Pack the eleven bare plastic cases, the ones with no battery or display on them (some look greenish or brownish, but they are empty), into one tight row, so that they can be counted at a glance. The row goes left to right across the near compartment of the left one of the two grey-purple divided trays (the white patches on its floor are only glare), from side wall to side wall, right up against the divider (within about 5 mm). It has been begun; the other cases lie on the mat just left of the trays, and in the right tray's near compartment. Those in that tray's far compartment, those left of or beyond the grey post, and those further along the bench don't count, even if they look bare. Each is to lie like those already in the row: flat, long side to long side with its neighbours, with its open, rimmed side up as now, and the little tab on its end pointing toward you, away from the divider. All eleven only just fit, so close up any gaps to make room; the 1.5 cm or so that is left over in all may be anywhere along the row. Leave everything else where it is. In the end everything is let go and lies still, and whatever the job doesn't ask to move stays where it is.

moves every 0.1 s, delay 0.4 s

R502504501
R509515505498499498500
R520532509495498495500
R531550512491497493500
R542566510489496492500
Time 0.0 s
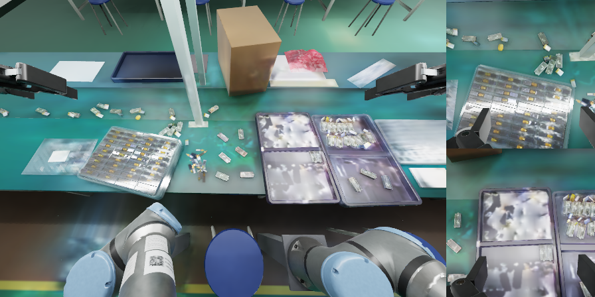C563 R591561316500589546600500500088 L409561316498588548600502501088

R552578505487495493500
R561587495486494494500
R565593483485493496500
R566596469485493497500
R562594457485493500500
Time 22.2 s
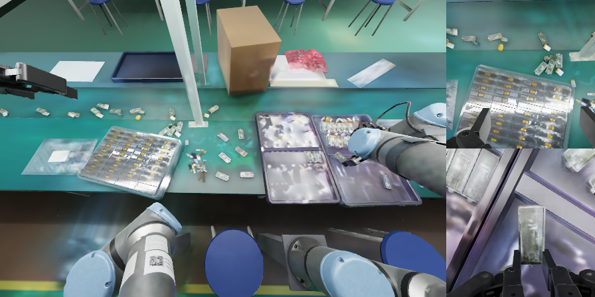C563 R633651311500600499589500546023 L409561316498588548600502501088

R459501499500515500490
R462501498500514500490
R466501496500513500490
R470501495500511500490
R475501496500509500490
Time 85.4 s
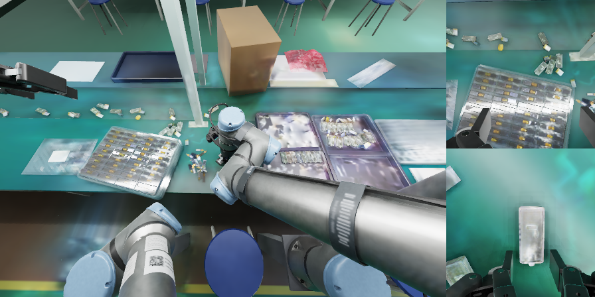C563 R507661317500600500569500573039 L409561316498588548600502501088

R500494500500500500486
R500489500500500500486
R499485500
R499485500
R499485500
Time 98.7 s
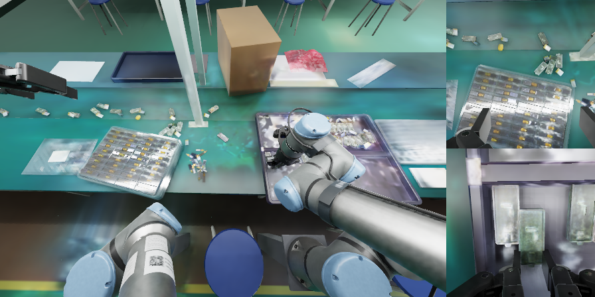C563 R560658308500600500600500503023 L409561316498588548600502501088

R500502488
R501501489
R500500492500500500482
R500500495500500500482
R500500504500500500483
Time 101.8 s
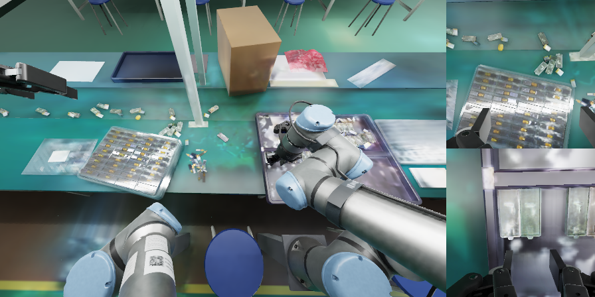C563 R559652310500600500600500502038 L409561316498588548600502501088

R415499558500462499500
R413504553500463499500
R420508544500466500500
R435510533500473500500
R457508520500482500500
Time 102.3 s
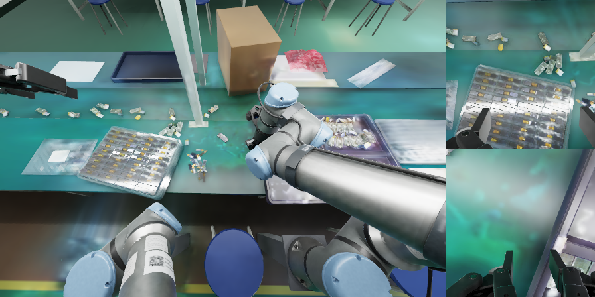C563 R532648331500600500589500545038 L409561316498588548600502501088

R481505508500492499500
R496502502
hold
hold
hold
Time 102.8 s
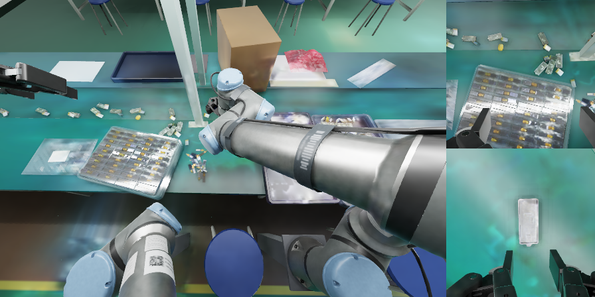C563 R505651345500600500566500575038 L409561316498588548600502501088

R500505500
R500510500
R500514501500501500500
R501514500
R501514500
R501513500
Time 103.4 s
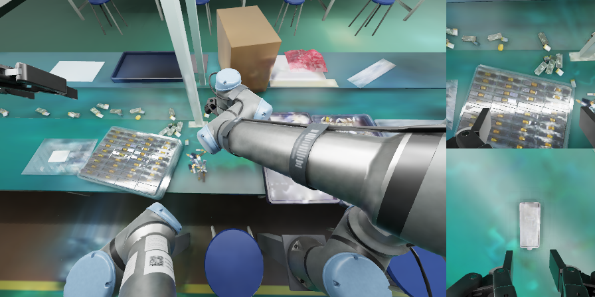C563 R505652345501600500566500575038 L409561316498588548600502501088

R501514500
R501514500
R501511500
R501507500
R501503500500500500469
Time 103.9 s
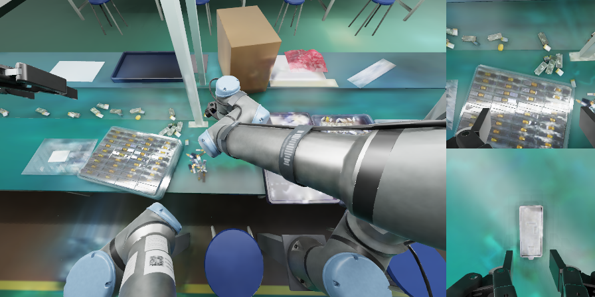C563 R505658346500600500566500575038 L409561316498588548600502501088

R501503500500500500469
R501501500500500500470
R501501500500500500486
R501495499500500500486
R501490499500500500486
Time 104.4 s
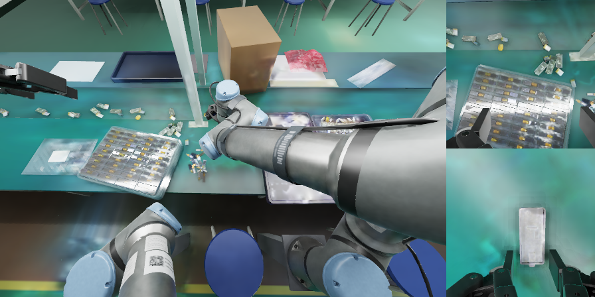C563 R505662346500600500566500575023 L409561316498588548600502501088

R501486499
R499484501
R499484501
R499484501
R500484500
R500484501
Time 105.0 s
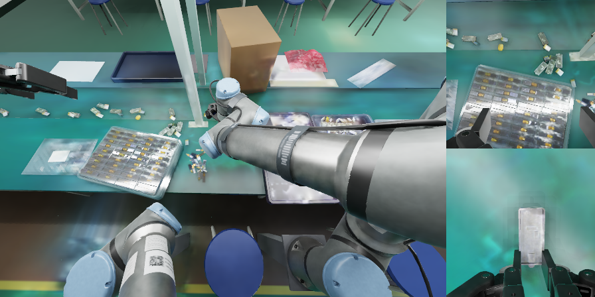C563 R506658345501600500566500575022 L409561316498588548600502501088

R500489501
R499494501
R500498500
R500498500
hold
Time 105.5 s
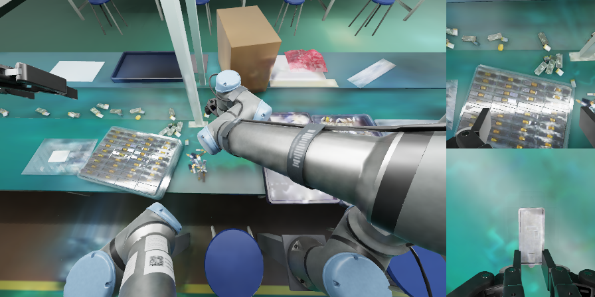C563 R506653345501600500566500575022 L409561316498588548600502501088

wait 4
R509498497500504500490
R534494488500512500490
R568490474500524500490
R595490457500534500490
R608494443500540500490
R607500433500541500490
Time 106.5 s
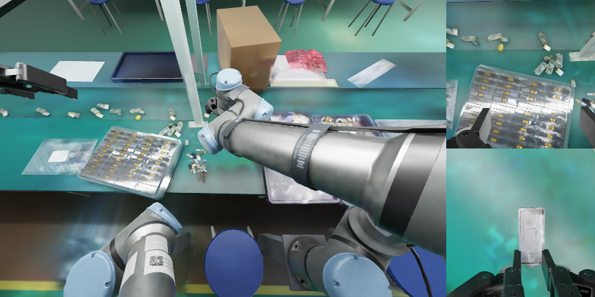C563 R509651344501600500570500571022 L409561316498588548600502501088

R596506432500538500490
R574510440500532500490
R547509460500521500490
R520505482500510500490
R505501496
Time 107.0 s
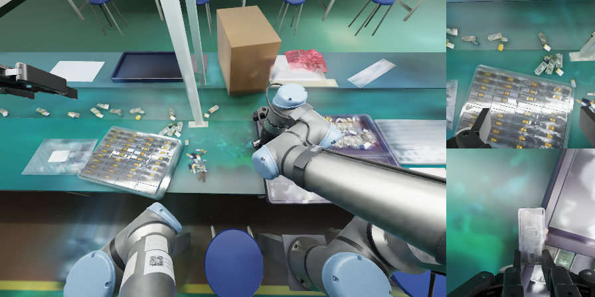C563 R555649319501600500598500521022 L409561316498588548600502501088

hold
hold
hold
R500505500
R501509499
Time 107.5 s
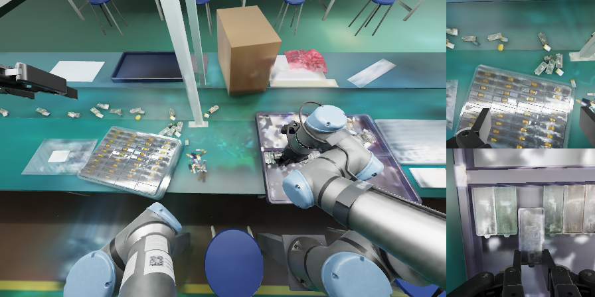C563 R567652309500600500600500502022 L409561316498588548600502501088

R501513499
R500512500
R500512500
R500512500
R501509499
R500505500
R500502500500500500514
R500502500500500500508
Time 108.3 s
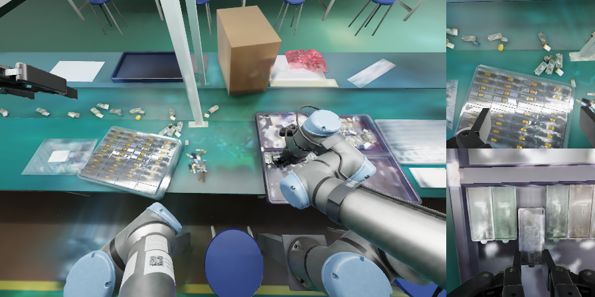C563 R567657309500600500600500502022 L409561316498588548600502501088

R500503496500500500508
R500504491
R500503488
R500501488
R500499493500500500481
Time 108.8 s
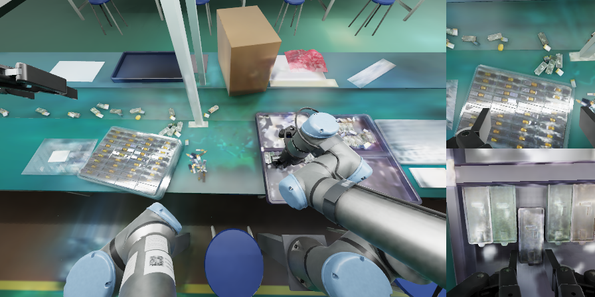C563 R567658308500600500600500502030 L409561316498588548600502501088

R500500496500500500481
R500500505500500500482
R500500510
R500500510
R500500509
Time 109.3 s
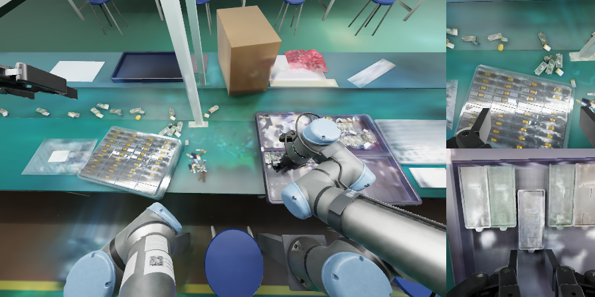C563 R567659304501600500600499502014 L409561316498588548600502501088

R499500510
R499500511
R499500508
R500500506
R500500504
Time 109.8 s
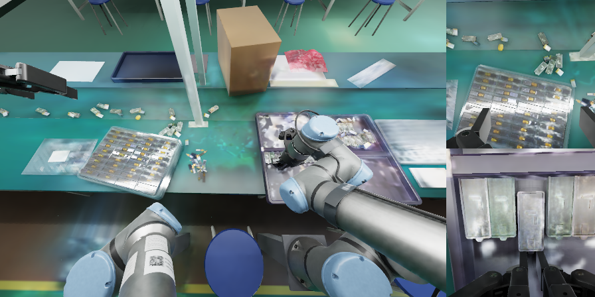C563 R567659308500600500600500502011 L409561316498588548600502501088

R500500502
R500496499
R500491497
R500486497
R499485498
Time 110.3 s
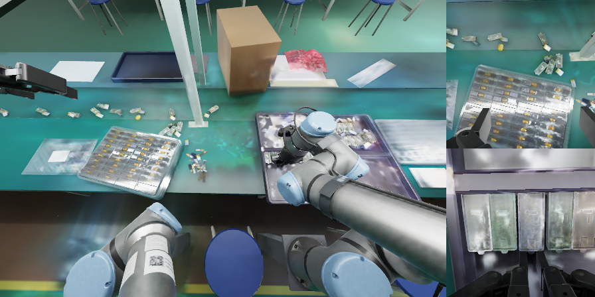C563 R567659310500600500600500502011 L409561316498588548600502501088

R499485500500500500540
R500485500500500500540
R500491501500500500540
R500496501500500500540
R500500501500500500540
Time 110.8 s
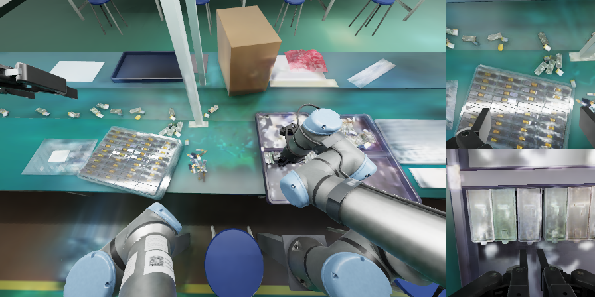C563 R567655309501600500600500502012 L409561316498588548600502501088

R500499501500500501538
R500500500500500500526
R500500500500499500514
hold
hold
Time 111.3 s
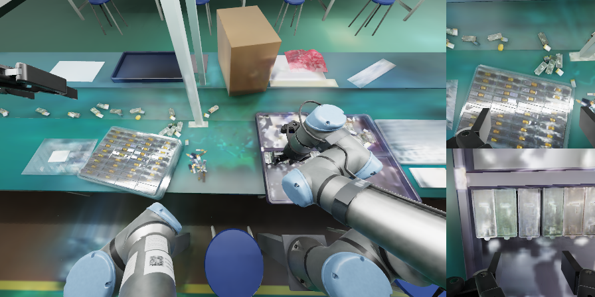C563 R567652309500600500600500502067 L409561316498588548600502501088

hold
hold
R505493501
R519476502
R537454502
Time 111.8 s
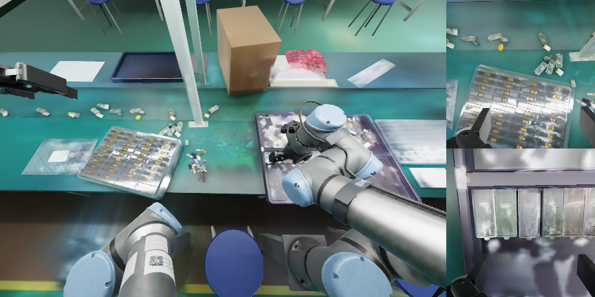C563 R567652309500600500600500503087 L409561316498588548600502501088

R550439497
R550440491
R536456490
R517479494
R504495498
hold
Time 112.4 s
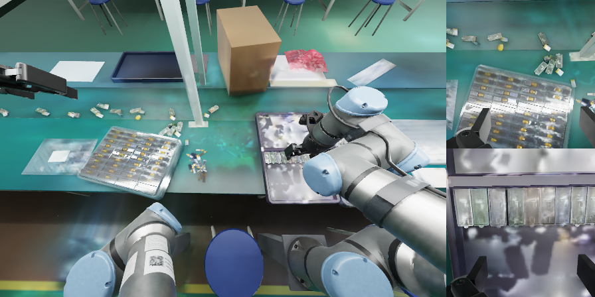C563 R580635309500600499600500503087 L409561316498588548600502501088

hold
hold
hold
hold
hold
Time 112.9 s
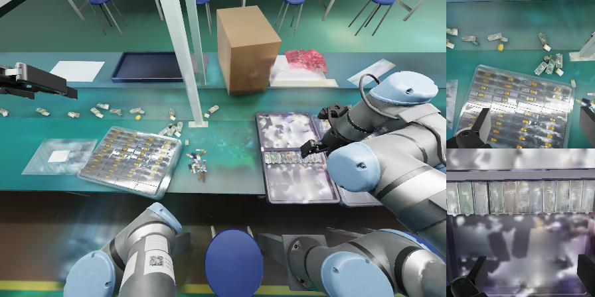C563 R587627307500600499600500503087 L409561316498588548600502501088

hold
hold
hold
hold
hold
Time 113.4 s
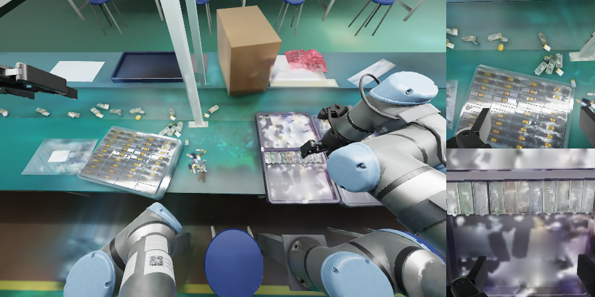C563 R587627307500600500600500503087 L409561316498588548600502501088

hold
hold
hold
hold
hold
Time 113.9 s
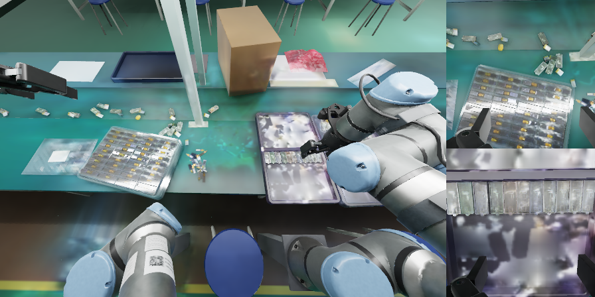C563 R587627307500600500600500503087 L409561316498588548600502501088

done
